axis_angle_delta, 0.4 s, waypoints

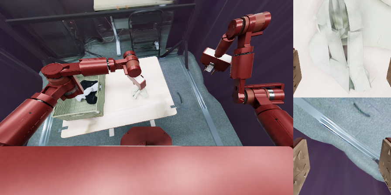R 511 -401 203, 10 -23 -97, 67 74 -11, 46. L 466 60 94, 9 -5 -99, -72 -69 -3, 58. Base. Head 0 64. Camera 80 -2 701, 44 0 -90, 0 -100 0

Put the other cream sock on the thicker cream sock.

right position: 0.0 0.0 0.0; gripper: 4.6
left position: 0.0 0.3 -0.1; rotation: -0.73 0.67 0.08 1.0; gripper: 5.6
base: 0.0 0.0 0.0
